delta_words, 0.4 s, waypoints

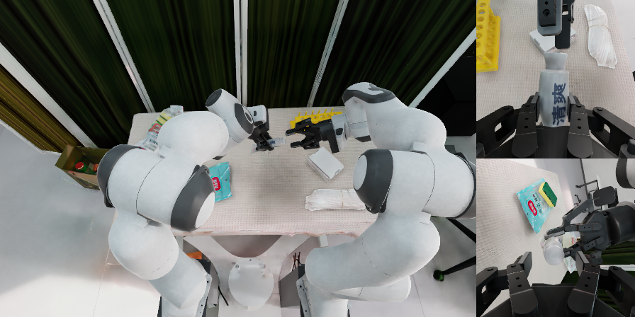R 196 860 571, -90 43 0, -41 -87 25, 56. L 114 894 575, 60 80 0, 0 0 -100, 31. Camera 1098, -1 87 49, 100 1 0

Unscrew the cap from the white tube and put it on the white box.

R left 21 down 9 away 1 close 1 L right 1 tipaway 0 close 31
